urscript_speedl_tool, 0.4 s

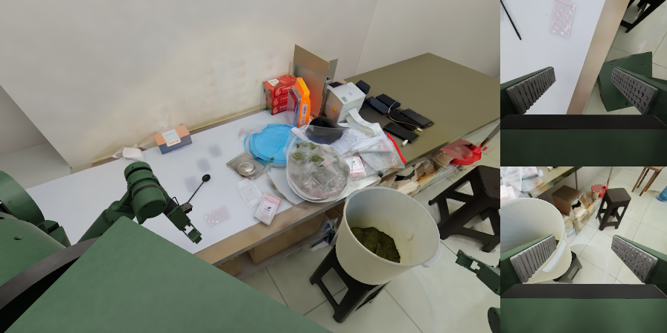R 669 747 282, 36 67 64, 87 0 -49, 85. L -222 726 378, 10 99 10, 73 0 -68, 85. Base. Head 26 48. Camera 887, -2 73 68, 100 3 0

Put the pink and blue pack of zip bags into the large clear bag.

speedl(in_tool([0.000, 0.000, 0.000, 0.00, 0.00, 0.00]), a=5) # right
rq_move(0) # right
speedl(in_tool([0.000, 0.000, 0.000, 0.00, 0.00, 0.00]), a=5) # left
rq_move(0) # left
set_base([0.048, 0.003, -0.048])
set_head([0.00, 0.00])
